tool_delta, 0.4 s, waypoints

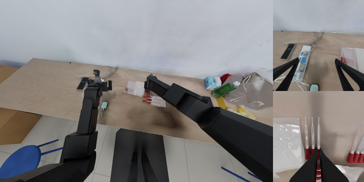R 116 624 375, 4 99 10, 99 -3 -14, 5. L -247 446 335, -9 54 84, 99 13 2, 99. Base. Camera 643, -1 87 50, 100 1 0

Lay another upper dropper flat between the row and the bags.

R500498500501500501498 L500500500500500500500 B500500500
